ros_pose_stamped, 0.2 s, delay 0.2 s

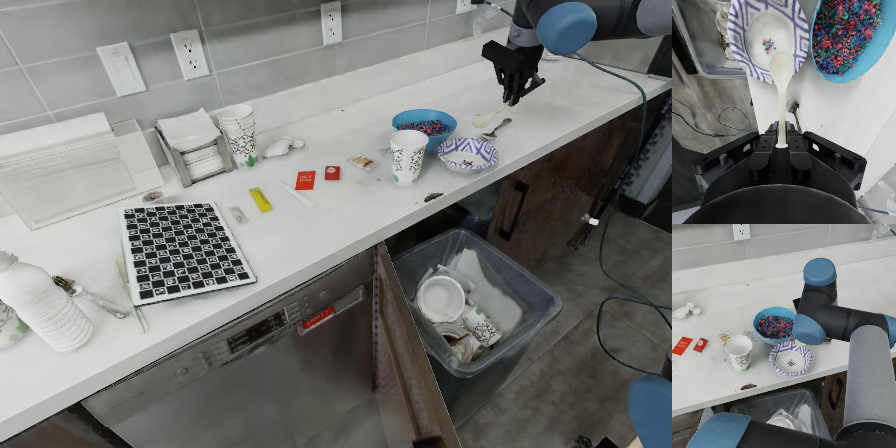R 674 -296 149, 18 -28 -94, 98 0 19, 11. Camera 158 505 507, 66 -37 -65, -53 -85 -6
pose: {position: {x: 0.6739, y: -0.2956, z: 0.1491}, orientation: {x: 0.707, y: 0.687, z: -0.031, w: 0.165}}
gripper: {position: 0.0105}

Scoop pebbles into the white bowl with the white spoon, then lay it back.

pose: {position: {x: 0.6675, y: -0.3240, z: 0.1211}, orientation: {x: 0.726, y: 0.678, z: -0.018, w: 0.114}}
gripper: {position: 0.0000}
